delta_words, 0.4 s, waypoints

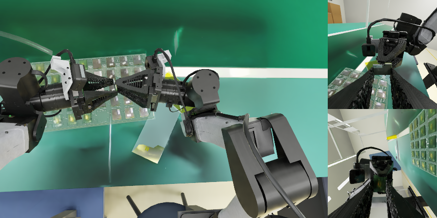R -30 559 203, -100 -1 8, -3 98 -21, 23. L -52 561 199, 96 10 25, 27 -20 -94, 30. Camera 712, 12 96 26, 99 -12 0

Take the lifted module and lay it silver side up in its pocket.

R away 1 cw 1 open 15 L right 1 up 1 close 7
